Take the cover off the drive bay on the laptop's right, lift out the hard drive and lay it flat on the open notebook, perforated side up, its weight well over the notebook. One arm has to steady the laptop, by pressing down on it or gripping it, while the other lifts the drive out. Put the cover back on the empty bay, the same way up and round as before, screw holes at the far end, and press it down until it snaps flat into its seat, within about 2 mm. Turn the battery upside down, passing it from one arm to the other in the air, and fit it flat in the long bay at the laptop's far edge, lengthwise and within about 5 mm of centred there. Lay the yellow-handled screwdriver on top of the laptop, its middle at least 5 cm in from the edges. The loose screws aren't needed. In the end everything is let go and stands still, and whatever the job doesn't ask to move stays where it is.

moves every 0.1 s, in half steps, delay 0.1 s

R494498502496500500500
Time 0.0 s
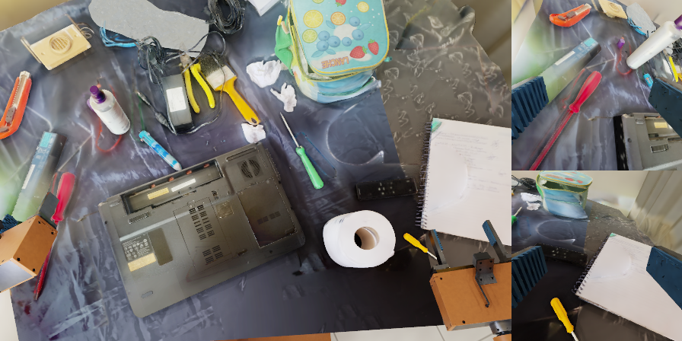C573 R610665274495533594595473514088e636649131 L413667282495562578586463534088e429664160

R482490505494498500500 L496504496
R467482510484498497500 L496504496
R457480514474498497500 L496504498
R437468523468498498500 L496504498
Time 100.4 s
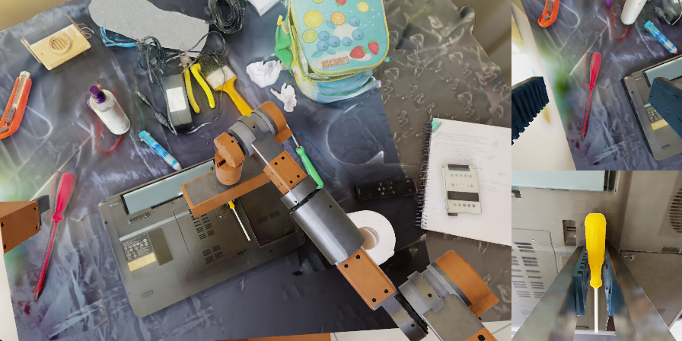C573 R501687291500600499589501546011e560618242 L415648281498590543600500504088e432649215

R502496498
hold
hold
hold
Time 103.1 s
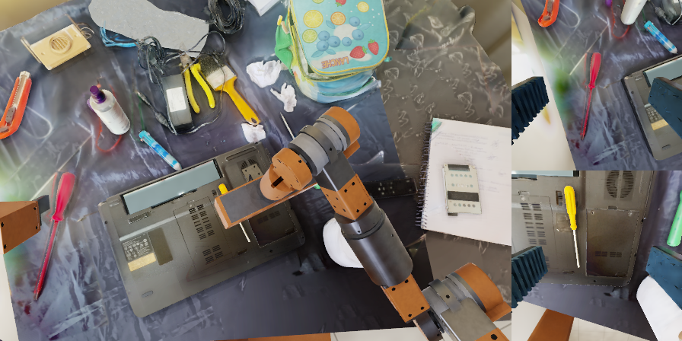C573 R520663283494599512590500543088e577633237 L415648281498590543600500504088e432649215

R606476457518506507500
R600478461518506509500
R592478463516504509500e568544461
R576482470512504507500e552532467
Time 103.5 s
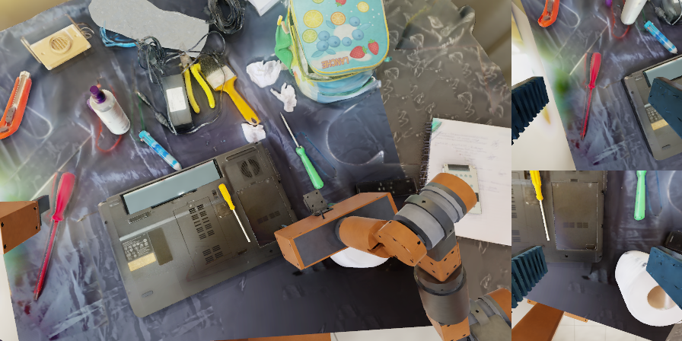C573 R541658274489596525592500540088e593644231 L415648281498590543600500504088e432649215

R559488477510504504500
R539492484508502502500
R523494489
R510498497
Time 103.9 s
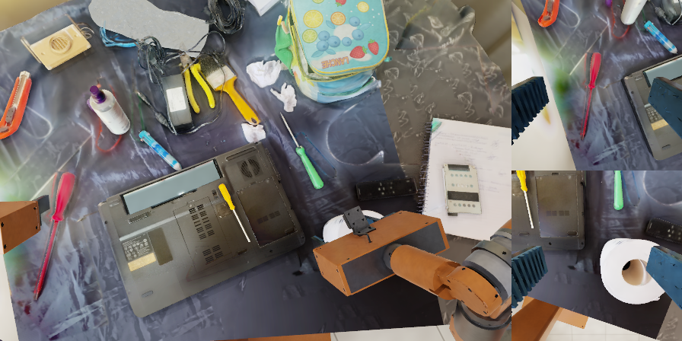C573 R550656270487595530592500538088e600648227 L415648281498590543600500504088e432649215

hold
hold
hold
hold
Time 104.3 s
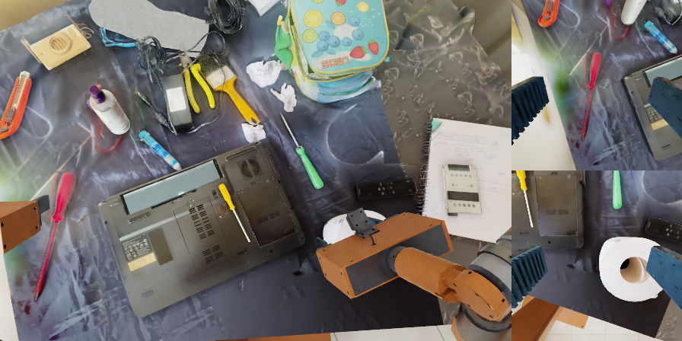C573 R551655270487594530592500538088e601648226 L415648281498590543600500504088e432649215

hold
hold
hold
hold
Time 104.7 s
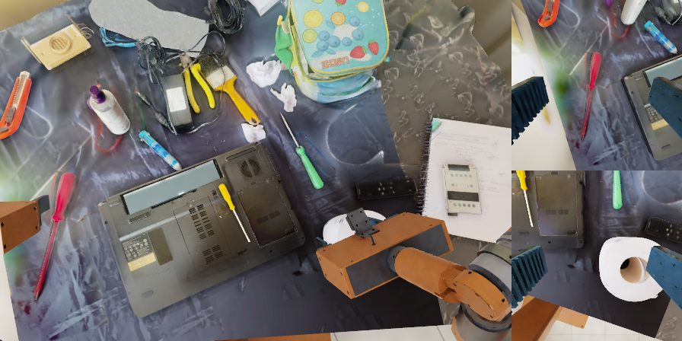C573 R551655270487594530592500538088e601648226 L415648281498590543600500504088e432649215

hold
hold
hold
hold
